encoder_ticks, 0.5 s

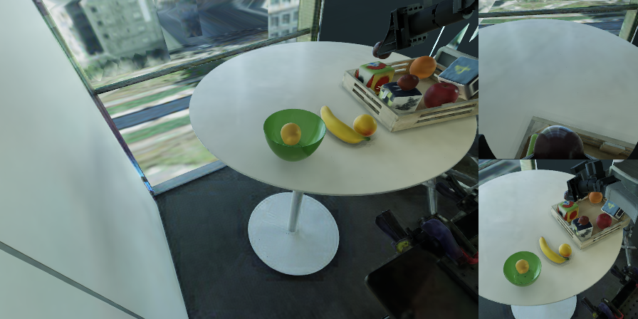R joints -18 141 136 -30 -20 -8, 626 -154 133, 84 8 -53, 4 -100 -7, 51. Camera 146 542 457, 66 -24 -72, -43 -90 -9
1838,3650,3600,1702,1822,1956,51

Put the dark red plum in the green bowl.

1919,3571,3573,1671,1873,1990,47
